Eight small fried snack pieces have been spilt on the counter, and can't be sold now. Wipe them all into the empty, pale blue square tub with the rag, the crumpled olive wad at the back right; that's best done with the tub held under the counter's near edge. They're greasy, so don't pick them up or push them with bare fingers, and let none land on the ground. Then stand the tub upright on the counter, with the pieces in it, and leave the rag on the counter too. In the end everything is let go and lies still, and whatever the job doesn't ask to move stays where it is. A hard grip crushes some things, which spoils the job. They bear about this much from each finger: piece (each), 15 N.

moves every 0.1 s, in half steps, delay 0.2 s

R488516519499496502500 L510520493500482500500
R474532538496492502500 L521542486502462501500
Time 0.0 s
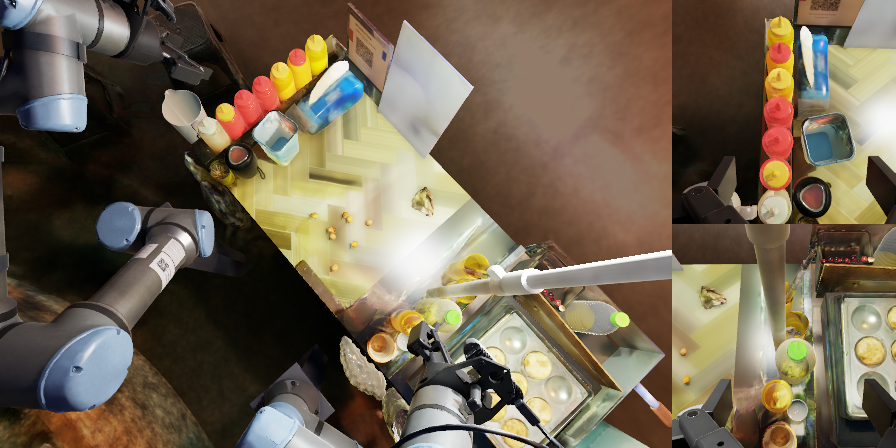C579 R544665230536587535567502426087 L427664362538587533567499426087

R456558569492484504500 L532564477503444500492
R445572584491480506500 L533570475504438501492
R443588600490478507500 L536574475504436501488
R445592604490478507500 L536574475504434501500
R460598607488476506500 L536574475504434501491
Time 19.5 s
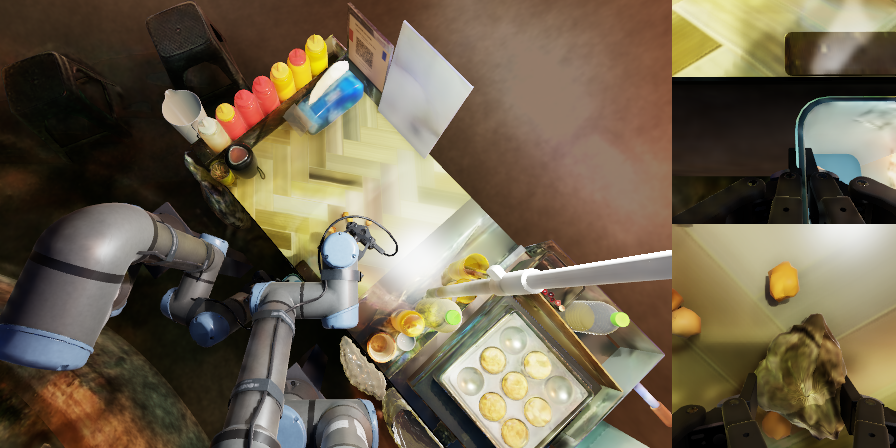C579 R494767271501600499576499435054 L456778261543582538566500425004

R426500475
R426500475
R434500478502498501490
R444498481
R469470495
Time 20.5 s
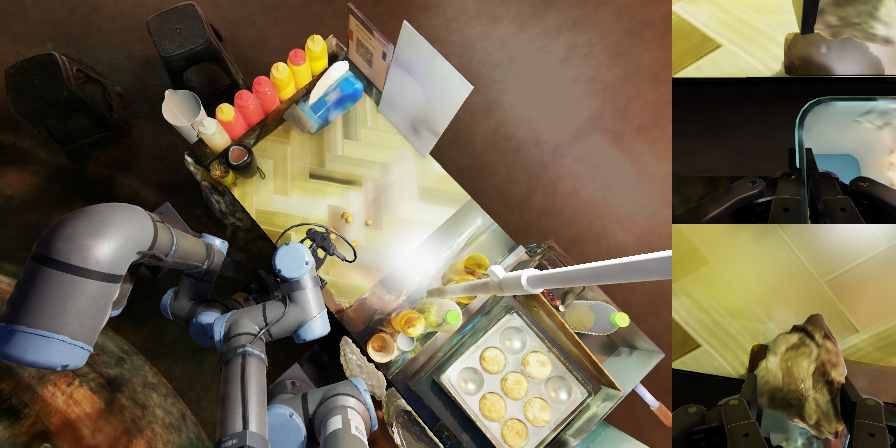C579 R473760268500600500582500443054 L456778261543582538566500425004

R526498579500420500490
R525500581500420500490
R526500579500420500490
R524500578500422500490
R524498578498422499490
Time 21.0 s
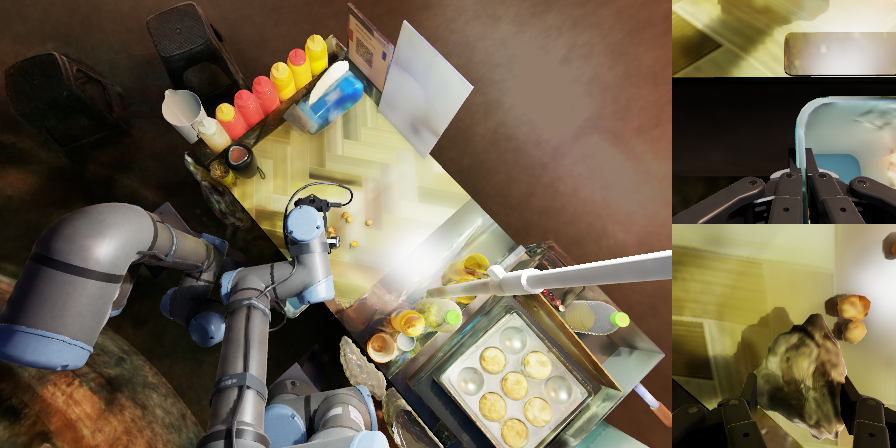C579 R479760286500600500600500503054 L456778261543582538566500425004

R526498579498422499490
R524500575498426499490
R523500570500430500490
R512520544500458500490
R508540523500482500490
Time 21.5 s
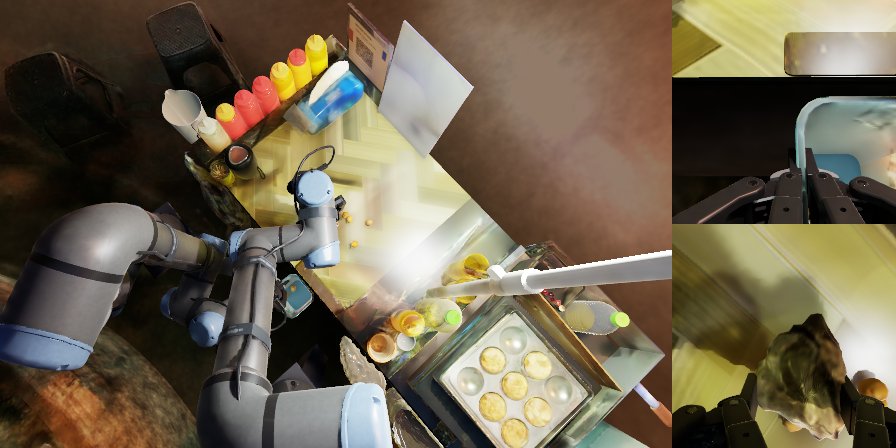C579 R484760304501600500581500559054 L456778261543582538566500425004

R502548497
R504538488
R509518467500508500490
R513508455500516500490
R516498445500534500490
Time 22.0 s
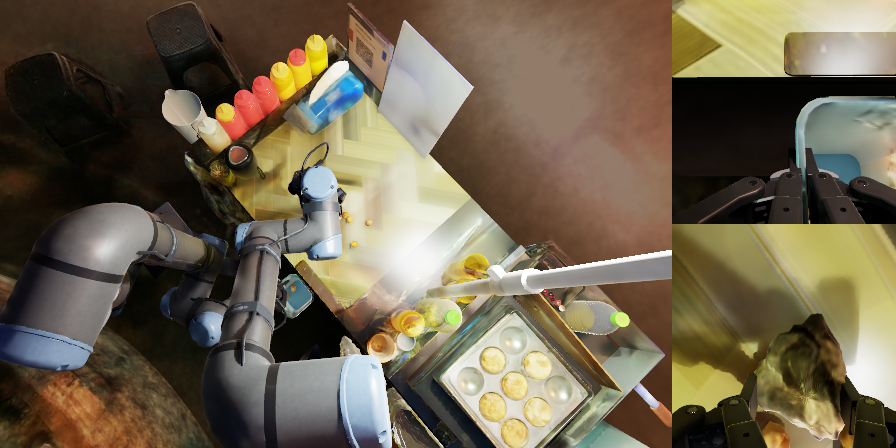C579 R485767307501600500572500569054 L456778261543582538566500425004

R515498444500546500490
R511498451500556500490
R510498460500558500490
R507498470500558500490
R506498472502558501490
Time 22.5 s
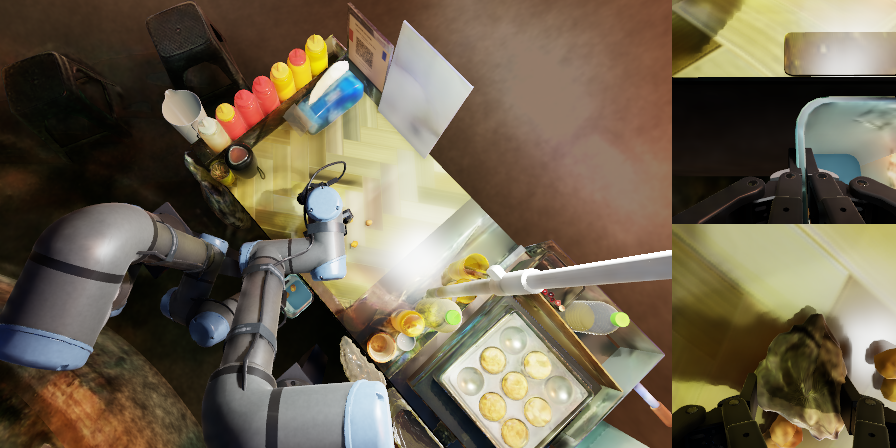C579 R488768295501600499590500544054 L456778261543582538566500425004

R502498474502558501490
R499498474500558500490
R494498471500558500490
R488498466500558500490
R472498457501544498490
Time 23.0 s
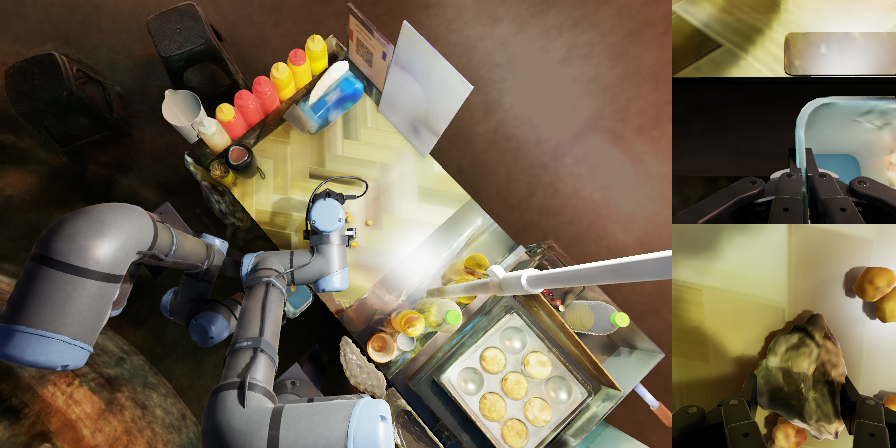C579 R489768289500600499600500500054 L456778261543582538566500425004

R459498452500528500490
R446500445500500500490
R443498443500486500490
R440498440500474500490
R444498438500474500490
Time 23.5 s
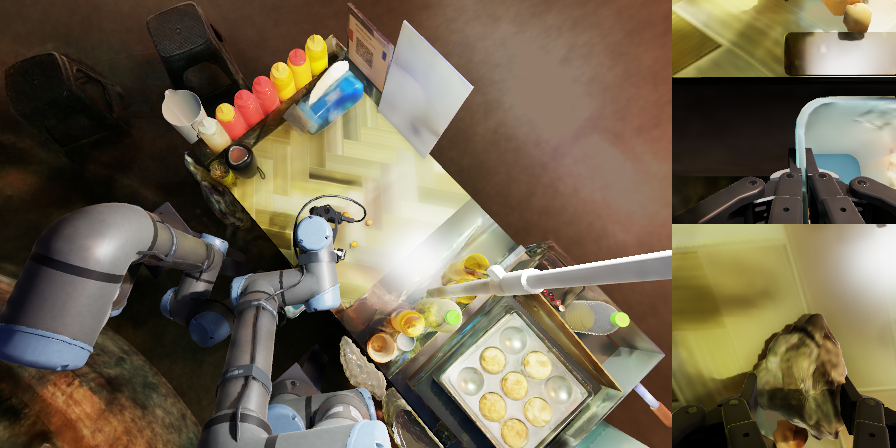C579 R481768279500600499597500477054 L456778261543582538566500425004

R452500444502476501490
R457500448502480501490
R476470475500488500490
R490442497
R533448549500512500490
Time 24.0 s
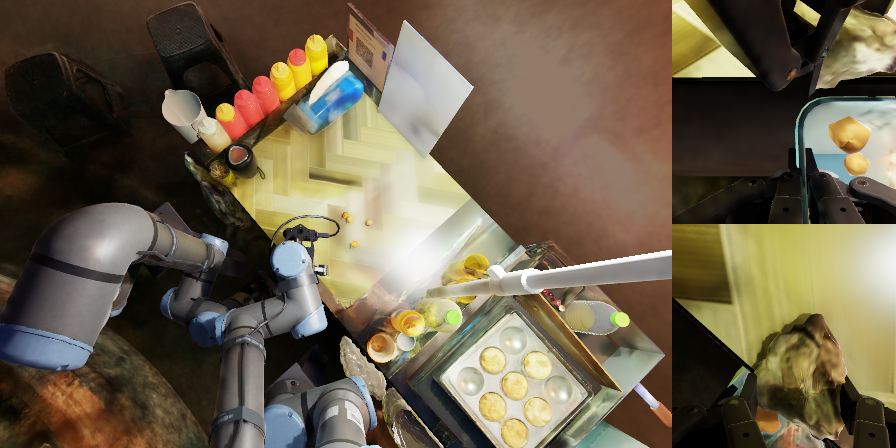C579 R469767266500600500600500495054 L456778261543582538566500425004

R565478581503524500490
R598500613500534500490
R602498621500534500490
R607498627500538500490
R604500625500538500490
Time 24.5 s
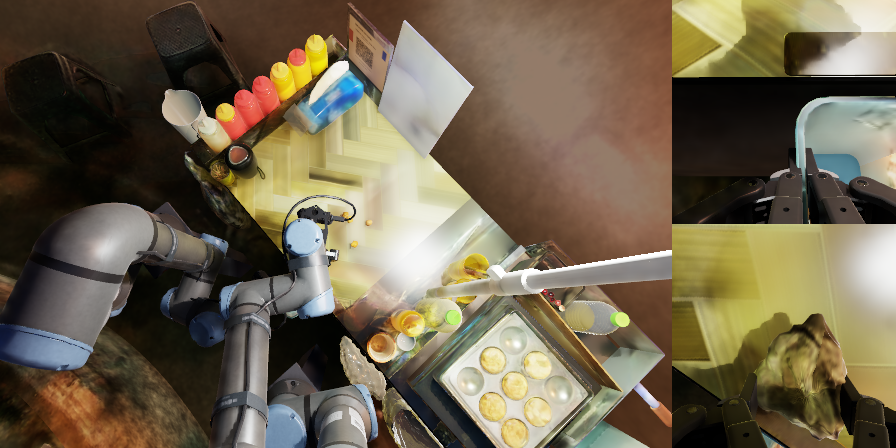C579 R480760281500600500598500482054 L456778261543582538566500425004

R605500623500538500490
R605500623500536500490
R590500604500532500490
R573500587500526500490
R539500544498514499490
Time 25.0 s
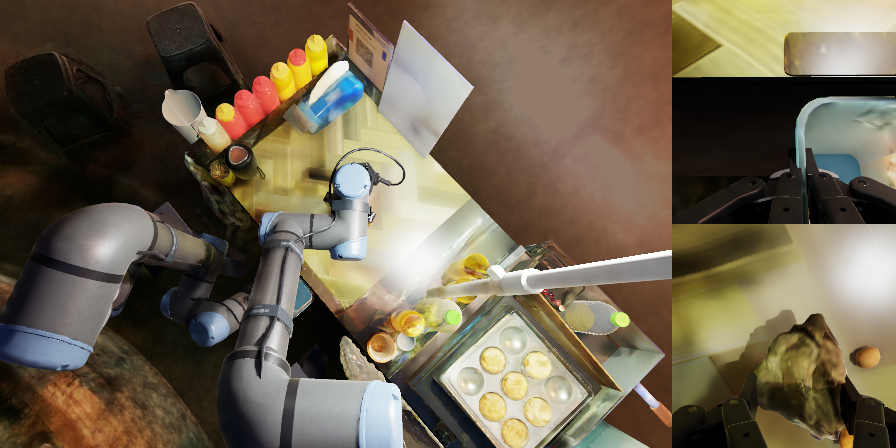C579 R504760309500600500589500455054 L456778261543582538566500425004

R518500519500506500490
hold
hold
hold
hold
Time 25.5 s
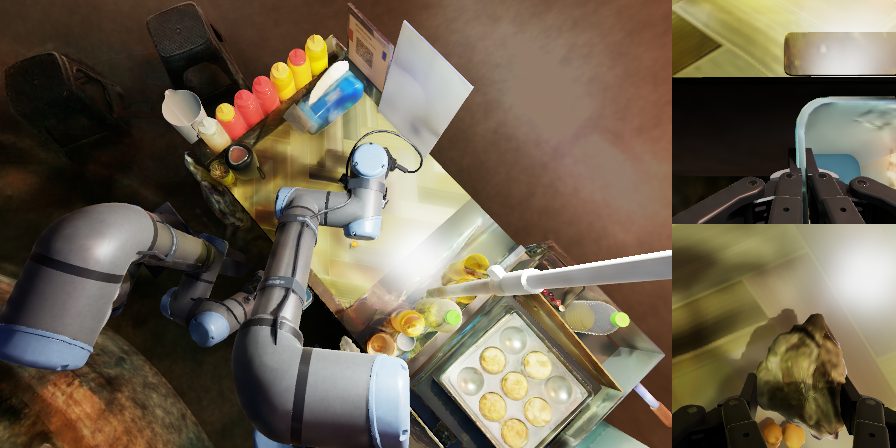C579 R511760317500600500585500447054 L456778261543582538566500425004

R503520500 L488500516
R504540501 L473500533
R498548499 L456500549
R491538496 L451502553
R471520486498506499490 L455502551
R457510478498510499490 L462502544
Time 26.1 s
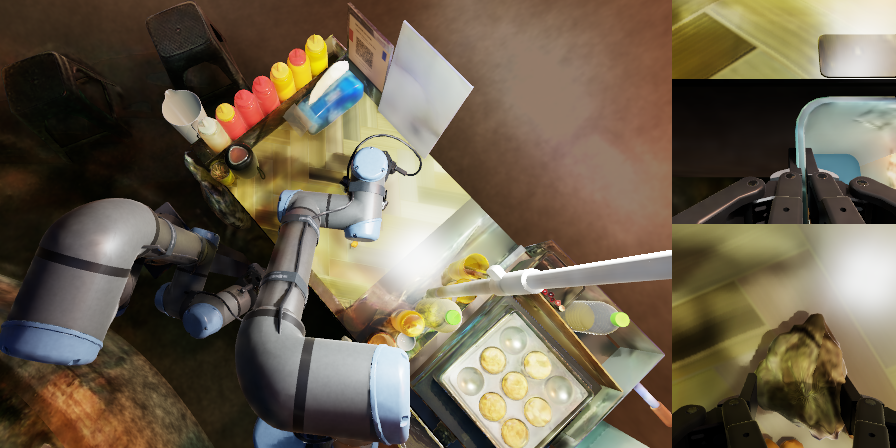C579 R511766317500600500585500447054 L451778266543582538566500425004

R437500468500510500490 L479502524
R428498466502506501490 L490502510
R419498465502496501490
R419498468500488500490
R419498465500474500490
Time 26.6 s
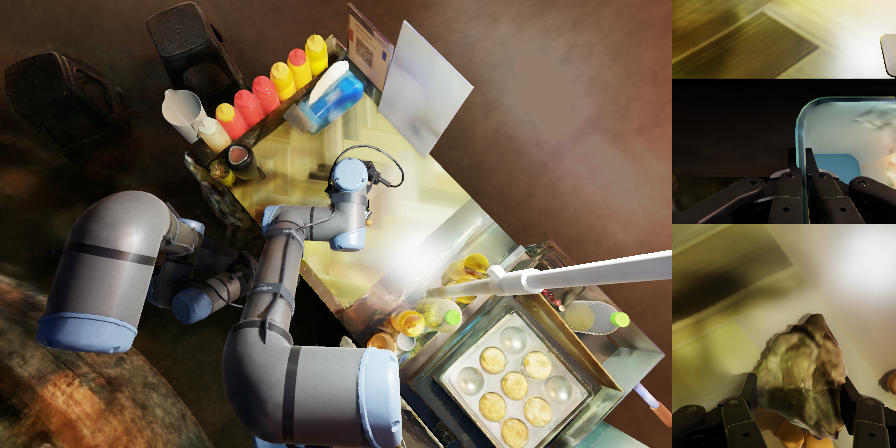C579 R499768311500600500582500443054 L446778273543582538566500425004

R419498465500468500490
R423498460500460500490
R425498457500458500490
R428498449500458500490
R431498446500460500490
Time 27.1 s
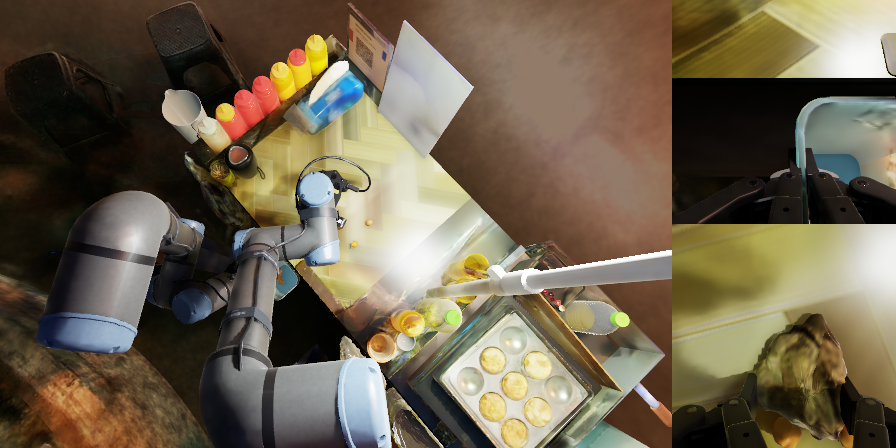C579 R481768303500600499593499462054 L445778273543582538566500425004

R435498439500464500490
R439498437500468500490
R443498433502472501490
R446498432502476501490
R453500435502480501490
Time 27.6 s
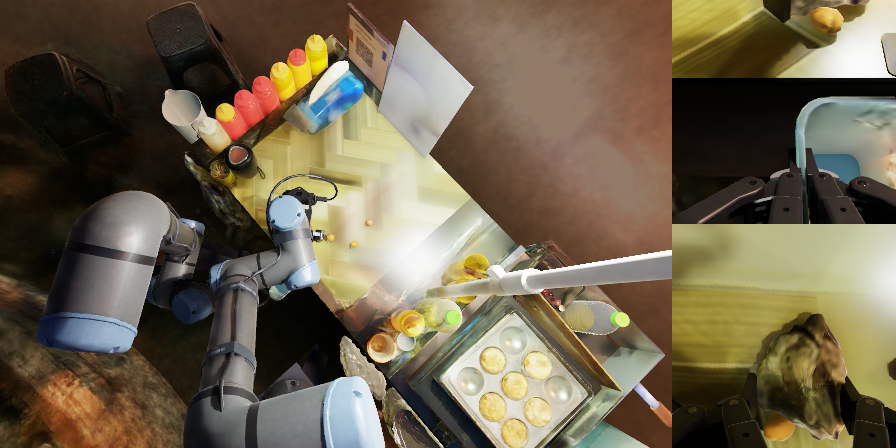C579 R466768289501600499600499490054 L445778273543582538566500425004

R460500443500484500490
R477500468500492500490
R490498487
hold
hold
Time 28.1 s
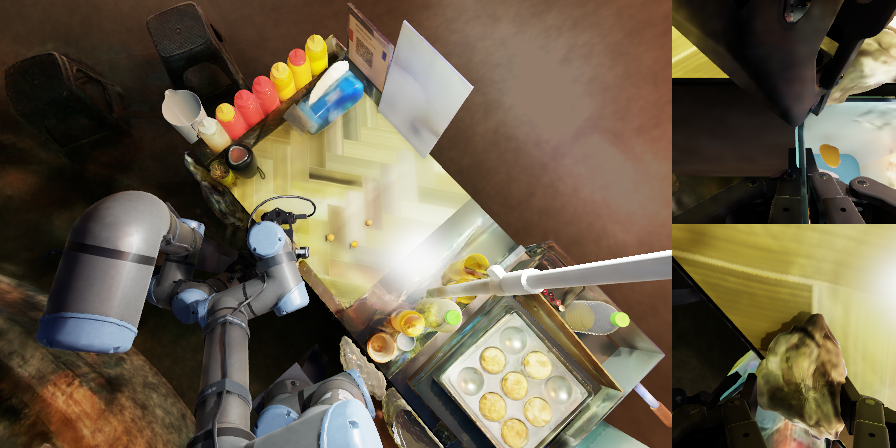C579 R458768277500600500600500503054 L445778273543582538566500425004

hold
R503470502
R509442502
R544448525500514500490
R577478544500526500490
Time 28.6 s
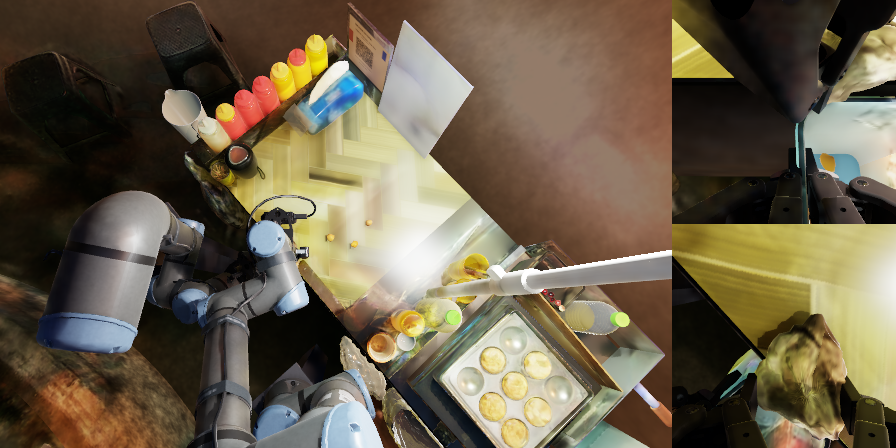C579 R458765277500600499600500503054 L445778273543582538566500425004

R610500567500542500490
R617500570500544500490
R622498574500548500490
R621500572500546500490
R600500560500538500490
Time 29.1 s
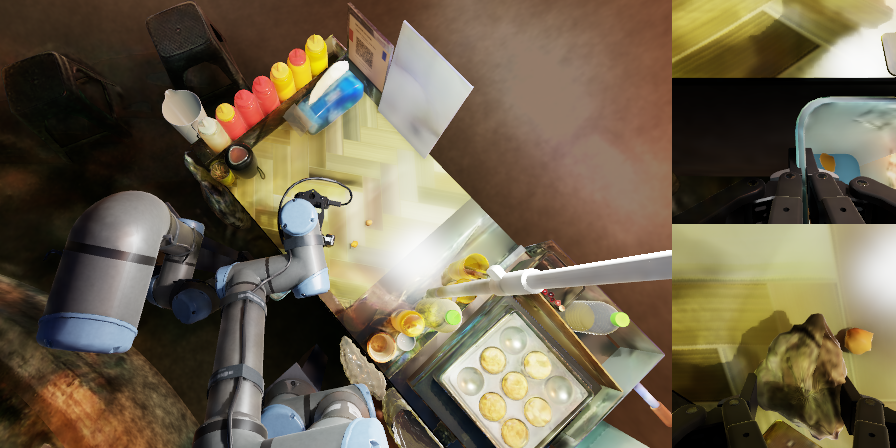C579 R478760289500600500598500478054 L445778273543582538566500425004

R581502548500530500490
R544520525500516500490
R520542513500508500490
R497548498
R490538493
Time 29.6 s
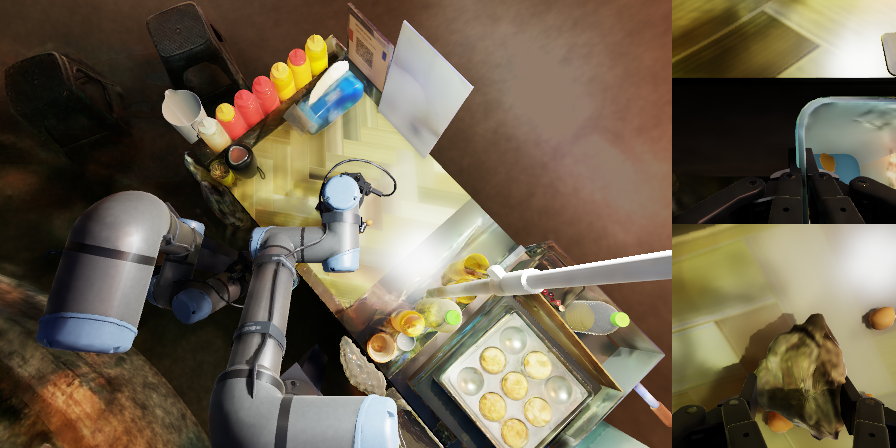C579 R496761300500600500589500455054 L445778273543582538566500425004

R475520484
R461510476
R443502463
R434498458
R427500453
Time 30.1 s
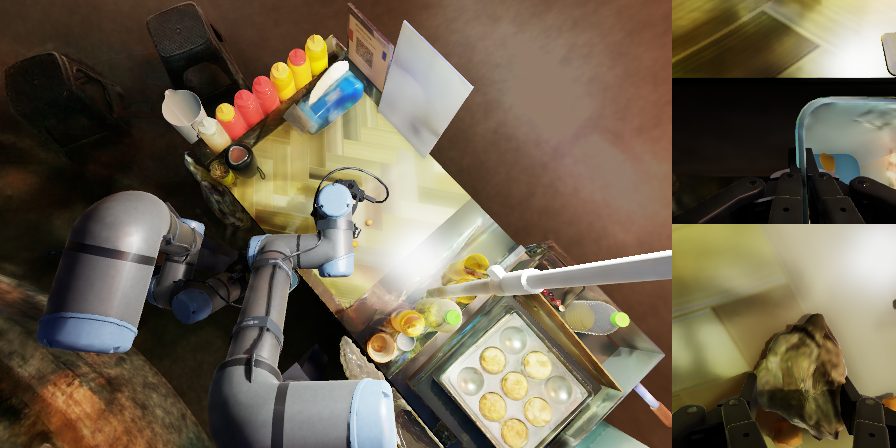C579 R491767297500600500589500455054 L445778273543582538566500425004

R428500456
R427500453
R428498456
R427500453
R427500453500498500490
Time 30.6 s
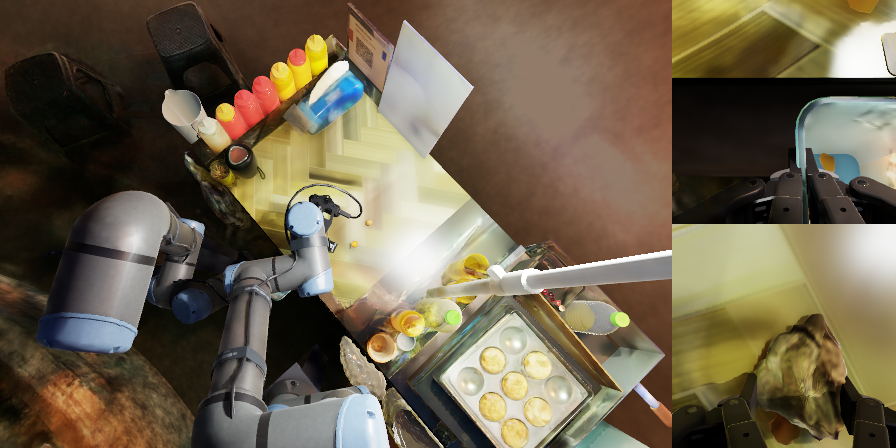C579 R475767287500600500589500455054 L445778273543582538566500425004

R435500457
R442500464
R473472480
R497444490
R551448508500512500490
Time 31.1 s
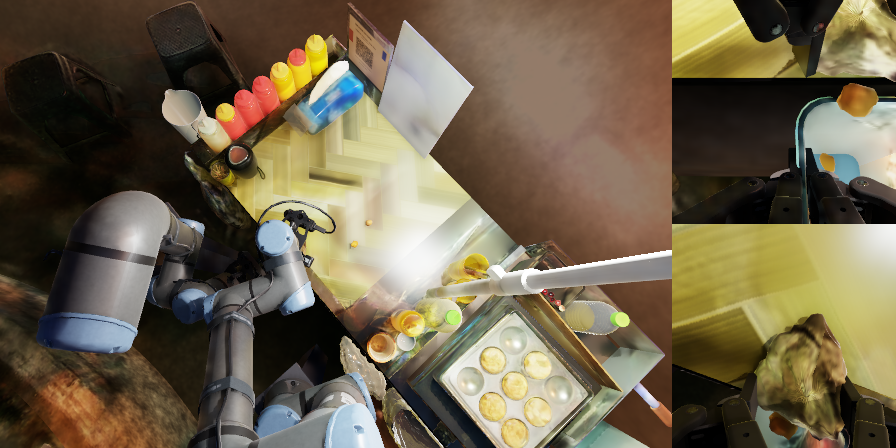C579 R461767278500600500590500456054 L445778273543582538566500425004

R587476520500524500490
R626500529500536500490
R635500530500538500490
R642500531500538500490
R643498532500538500490
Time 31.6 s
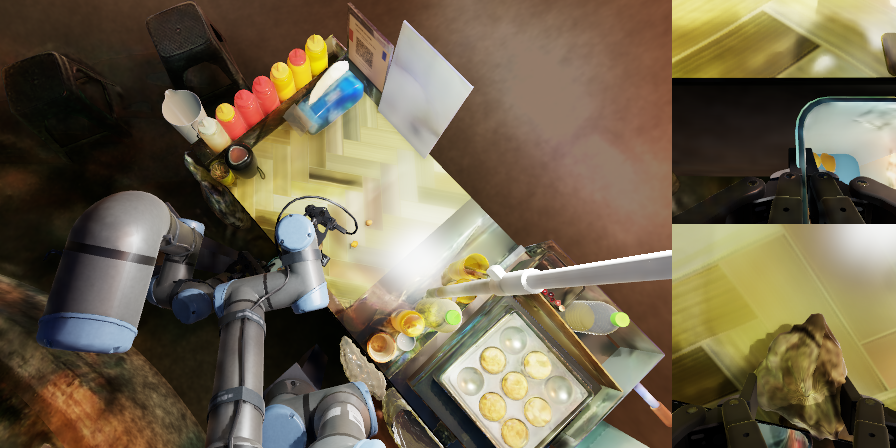C579 R477760280500600500582500443054 L445778273543582538566500425004

R642500531500538500490
R639500531500540500490
R614500525498534499490
R593500519498526499490
R550522510500514500490
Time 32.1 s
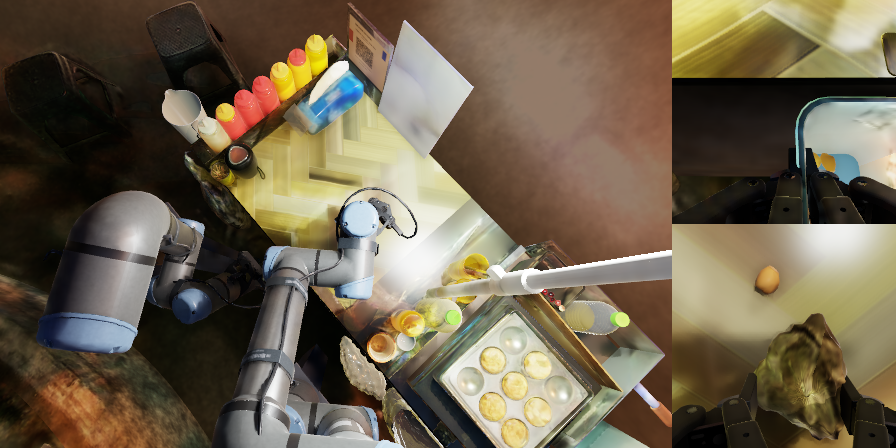C579 R508760288500600500561500421054 L445778273543582538566500425004

R526542505
R497548500
R491538498
R468520499497494500490
R454510498497490500490
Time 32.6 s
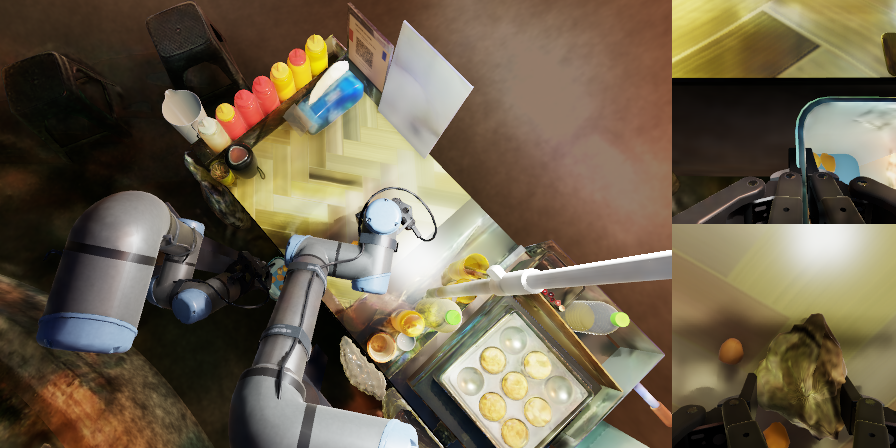C579 R517765290500600500554500416054 L445778273543582538566500425004

R431502496500482500490
R422500494500478500490
R413500493500472500490
R414500491500472500490
R415500484500472500490
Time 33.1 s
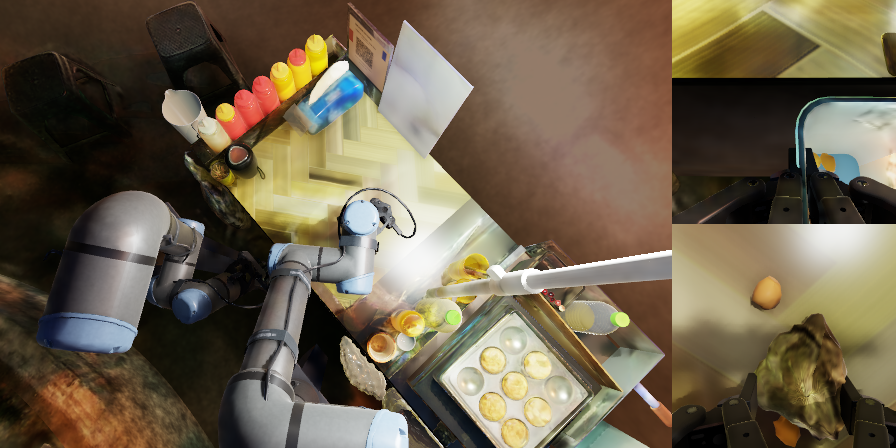C579 R504767289500600500563500422054 L445778273543582538566500425004

R416500482500476500490
R417500478500480500490
R419500475500484500490
R417498474500490500490
R419500472500494500490
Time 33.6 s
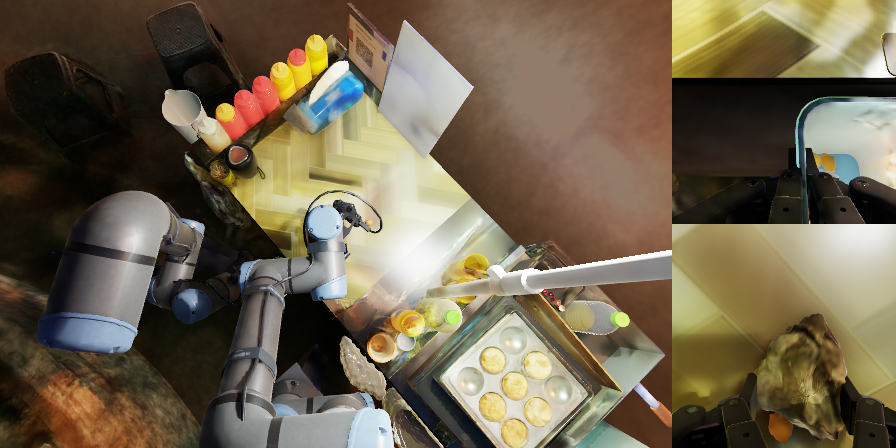C579 R486767285500600499576499435054 L445778273543582538566500425004

R418500469
R421500469
R429500472
R436500475
R468472486
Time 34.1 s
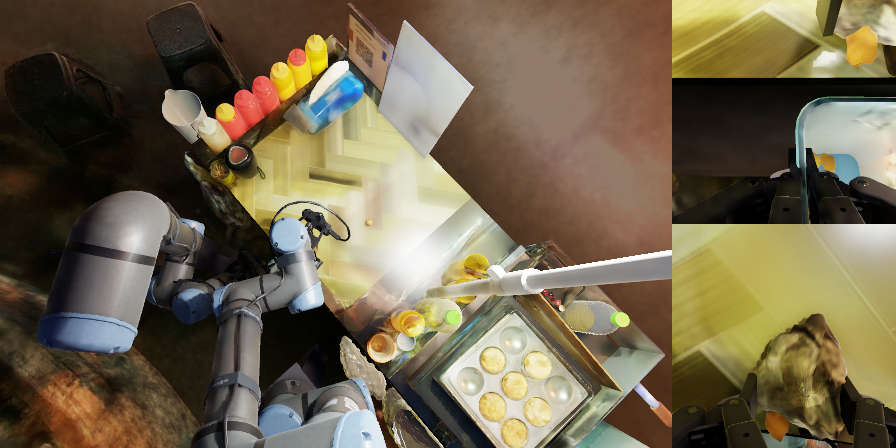C579 R468767279500600499579499438054 L445778273543582538566500425004

R495444494
R547450520500498500490
R581476542500496500490 L501500498
R615500563500494500490 L502500497
R623500566500492500490 L504500495
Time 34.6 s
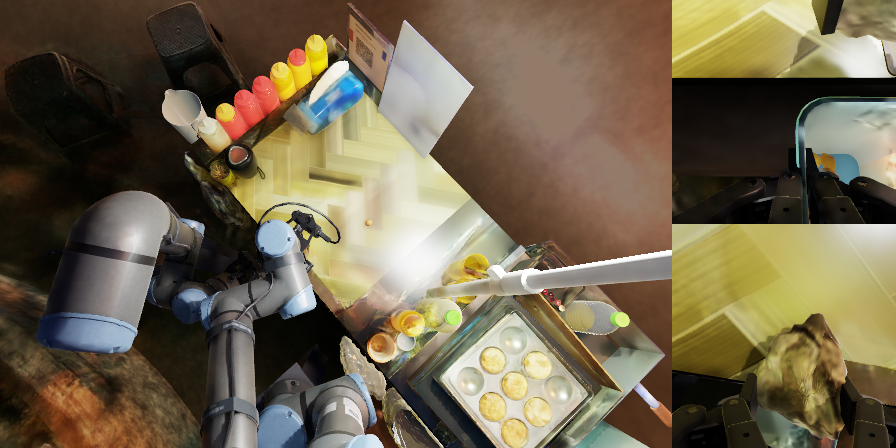C579 R466760278500600499579499439054 L445778273543582538566500425004

R630500567500492500490 L502498497
R629500568500492500490 L502498497
R630500569500494500490
R630502569500492500490
R629500568500492500490
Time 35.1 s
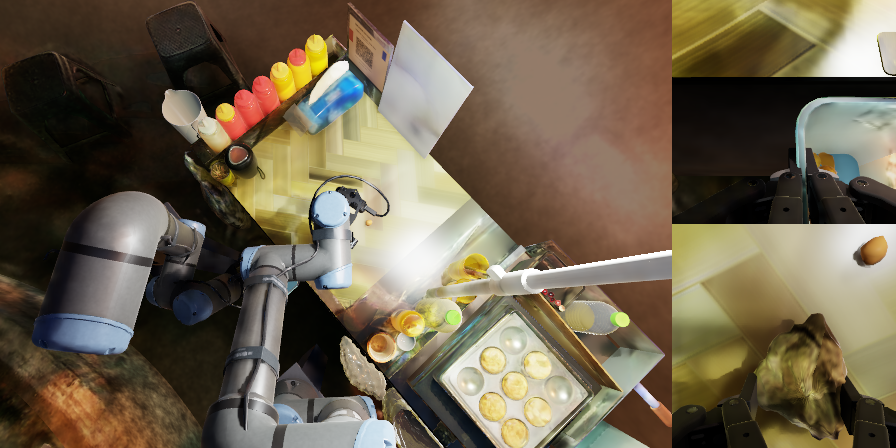C579 R494760293500600500582500443054 L446778272543582538566500425004

R625502566500492500490
R604502555
R585502543500496500490
R545502523
R520502510
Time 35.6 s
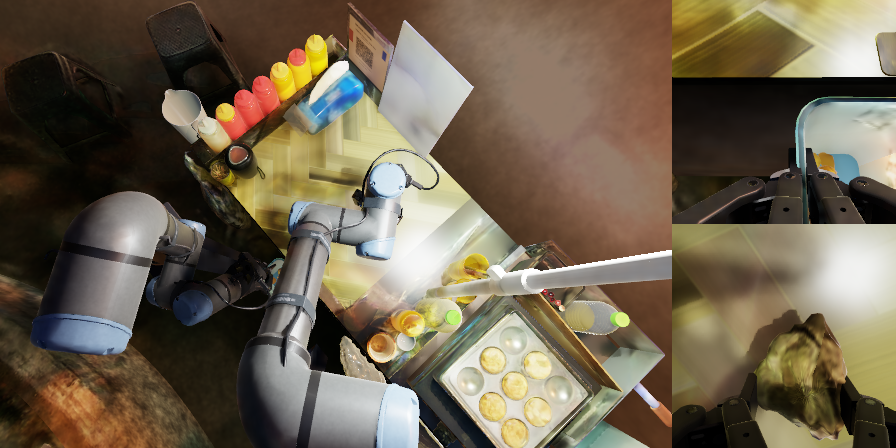C579 R521760307500600500585500448054 L446778272543582538566500425004

hold
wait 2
R500522500
R502542501
R497546498
R491536496
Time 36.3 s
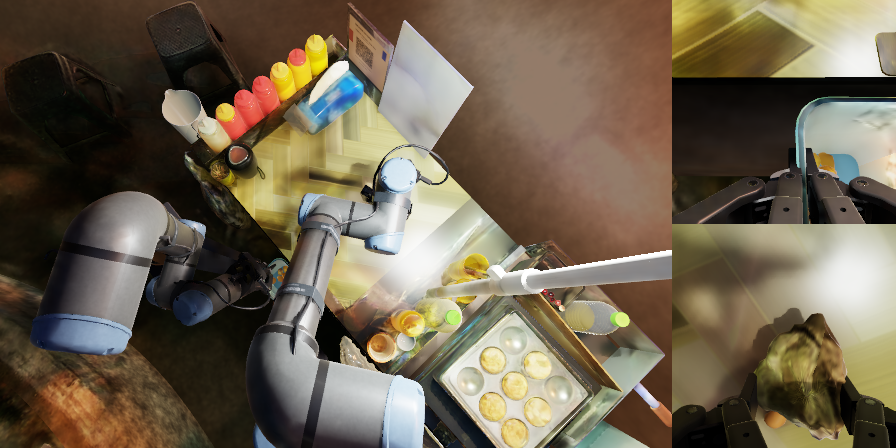C579 R525761310500600500586500448054 L446778272543582538566500425004

R474518485
R460510480
R443500470
R433498465
R426498462
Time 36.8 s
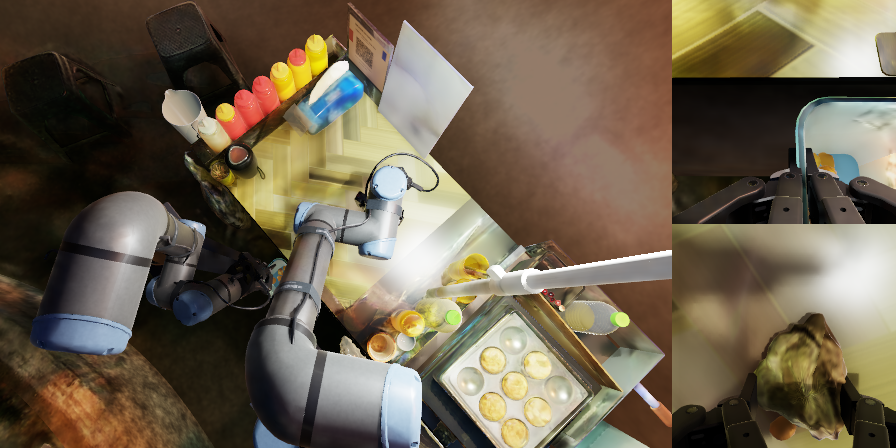C579 R520768307500600500586500448054 L446778272543582538566500425004

R426498462
R426498462
R426498462
R426498462
R426496462
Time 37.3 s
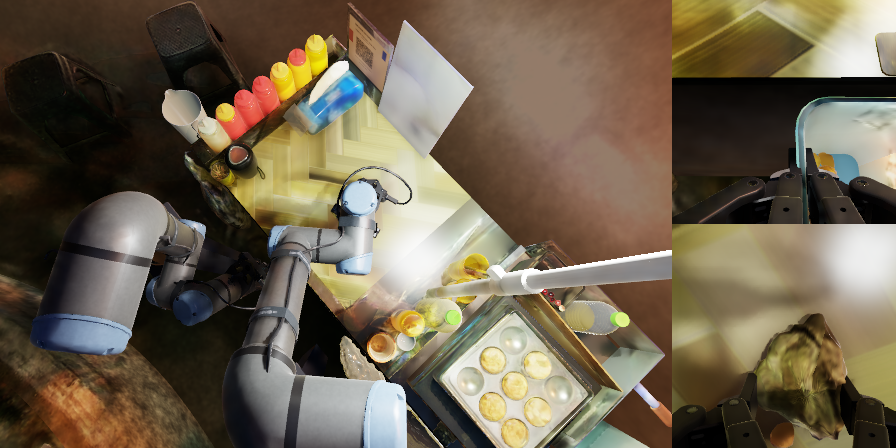C579 R504768298500600500586500448054 L446778272543582538566500425004

R426498462
R426498462
R426498462
R426498462
R426498462
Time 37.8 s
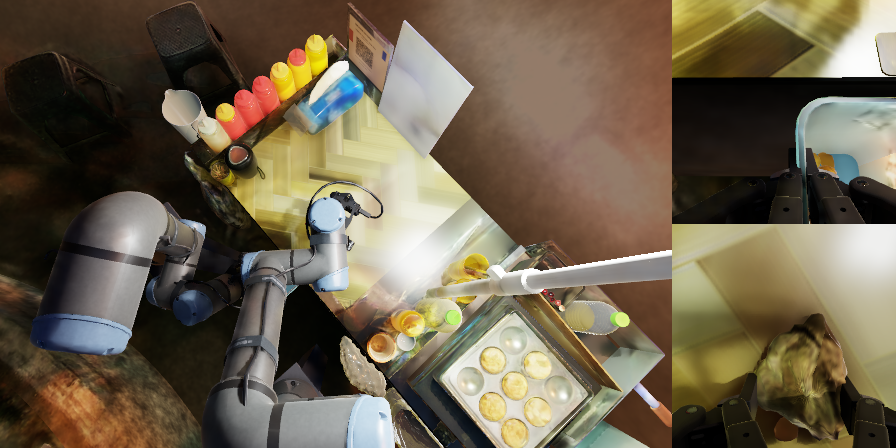C579 R487768289500600500586500448054 L446778272543582538566500425004

R426498462
R426498462
R426498462
R433498465
R441498469500498500490
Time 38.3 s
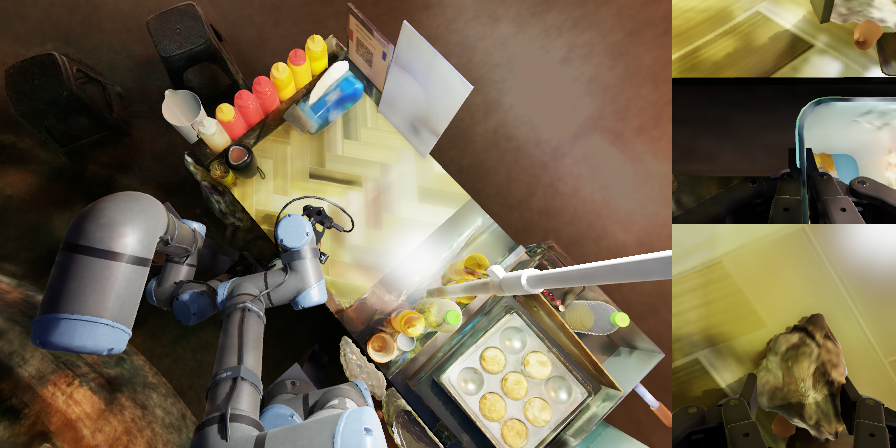C579 R470768281500600500586500448054 L446778272543582538566500425004

R466500482
R485500494
hold
hold
hold
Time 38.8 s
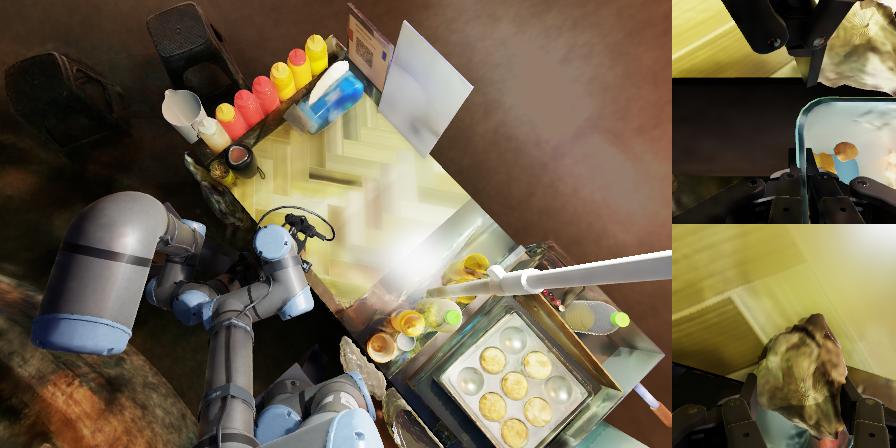C579 R461767276501600500586499449054 L446778272543582538566500425004

hold
hold
hold
R505474504
R508448506
R549452504 L491474506
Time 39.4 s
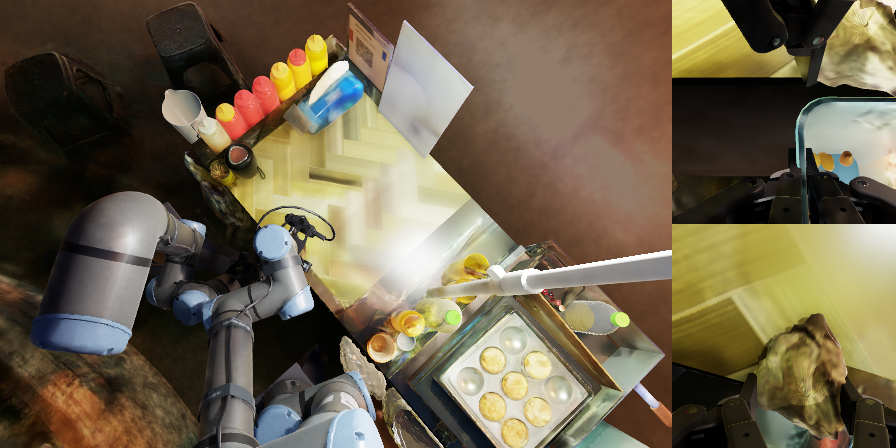C579 R461767276501600500586499449054 L446778272543582538566500425004

R587478497 L481448508
R632500493 L472410514
R643500492 L471394519
R653500492 L472372524
R653500492 L475366527
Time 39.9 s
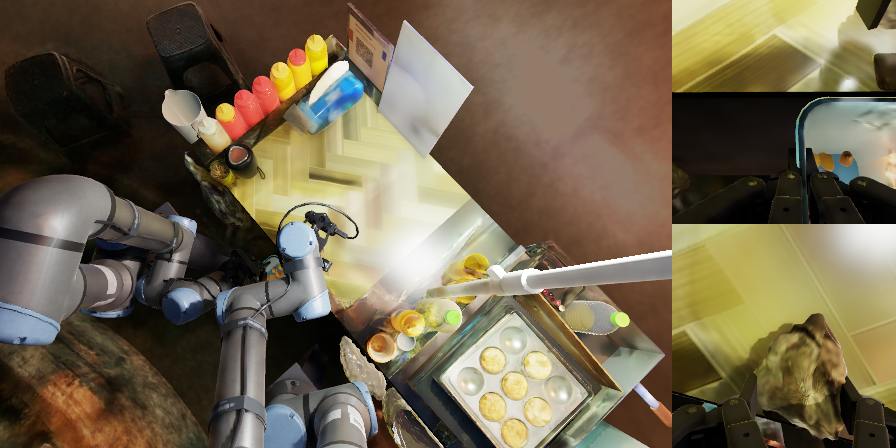C579 R478761276500600500586500449054 L443768274543582538566501425004

R648500493 L478360526498500499496
R642502493 L480360527
R608512493 L504388548
R579524494 L530414570498500499496
R537534497 L562466591
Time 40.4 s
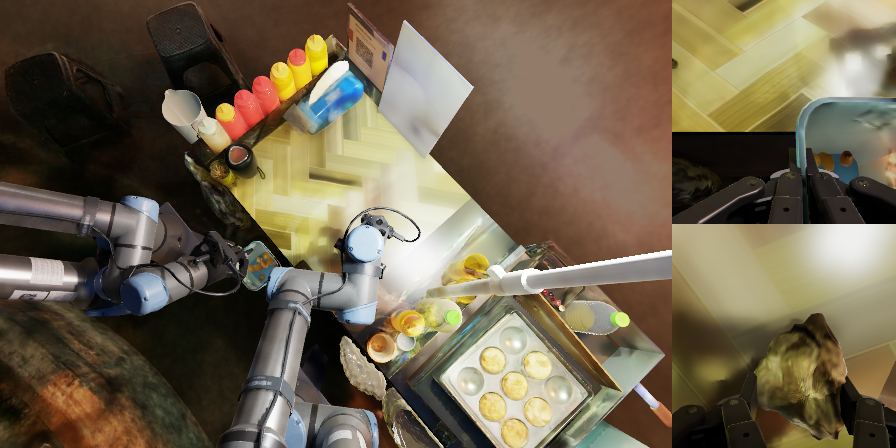C579 R511761274500600500586500449054 L437738280543582538566500425004

R518538499 L576490596
R501526498 L581516595
R500514497 L576516592
L555526566
L537534545
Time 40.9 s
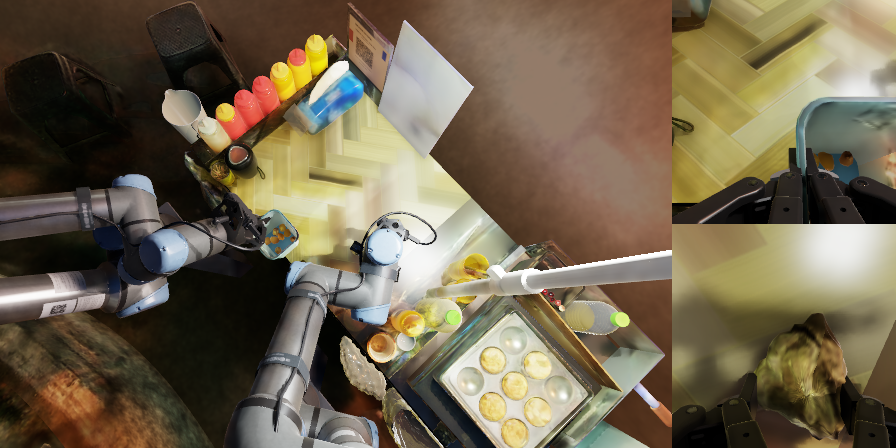C579 R519767274500600500586500449054 L451732299543582537566499425004

L514542518
L506542509
L500528500
L500514500
hold
